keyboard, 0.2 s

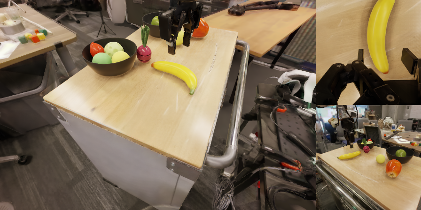R 59 205 410, 2 100 -1, -69 0 -72, 61. Camera 300, 0 73 68, 100 0 0

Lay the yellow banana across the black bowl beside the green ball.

> d2 f11 s1 e1
